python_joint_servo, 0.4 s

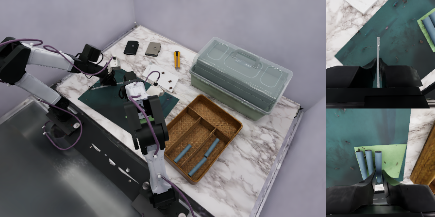R joints 55 116 81 -46 18 60, 239 6 36, 32 -5 -95, -10 -99 2, 17. L joints 0 77 28 -1 27 30, 291 252 43, 57 -45 -69, -63 -78 -1, 6. Camera -58 -349 831, 41 32 -85, 62 -79 0
right.servo_j([0.966, 2.017, 1.410, -0.808, 0.314, 1.038])
right.gripper.move(0.017)
left.servo_j([0.003, 1.351, 0.484, -0.010, 0.477, 0.524])
left.gripper.move(0.006)

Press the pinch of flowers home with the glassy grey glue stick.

right.servo_j([0.968, 2.039, 1.413, -0.790, 0.313, 1.042])
right.gripper.move(0.010)
left.servo_j([-0.001, 1.374, 0.448, 0.004, 0.470, 0.524])
left.gripper.move(0.000)
